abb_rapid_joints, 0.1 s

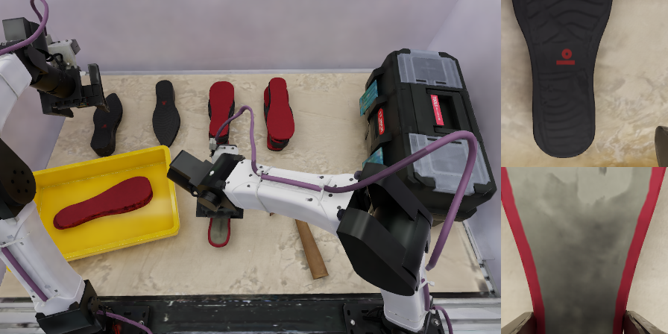R joints 60 119 90 -45 18 59, 240 61 49, 37 5 -93, -2 -100 -7, 50. L joints 14 122 110 -48 5 3, 492 414 128, 49 3 -87, 15 -99 5, 89. Camera 0 -7 694, 49 -1 -87, -1 -100 0
T_ROB_R: MoveAbsJ [59.6,119.4,89.6,-45.4,17.7,58.8], vmax, fine, tool0;
T_ROB_R: g_MoveTo 50.1;
T_ROB_L: MoveAbsJ [13.9,121.6,109.8,-48.2,5.3,3.1], vmax, fine, tool0;
T_ROB_L: g_MoveTo 89.2;

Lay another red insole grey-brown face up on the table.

T_ROB_R: MoveAbsJ [59.5,121.9,87.5,-44.8,19.1,60.3], vmax, fine, tool0;
T_ROB_R: g_MoveTo 10.2;
T_ROB_L: MoveAbsJ [13.3,125.3,112.6,-51.8,2.3,3.9], vmax, fine, tool0;
T_ROB_L: g_MoveTo 90.2;
